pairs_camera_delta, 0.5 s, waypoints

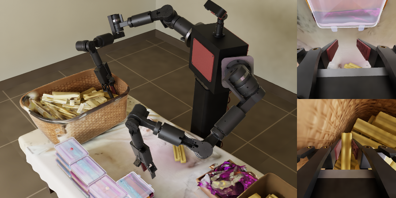R -219 -25 2144, 30 77 57, -42 64 -64, 29. L 2 357 1674, 20 70 69, -66 -43 62, 54. Camera 1313, 0 -83 -56

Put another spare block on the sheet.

R: position x=+4 y=-24 z=-11 rotation rx=-0.2 ry=+0.0 rz=-0.1 grip=-8 | L: position x=+0 y=+0 z=+0 grip=+2
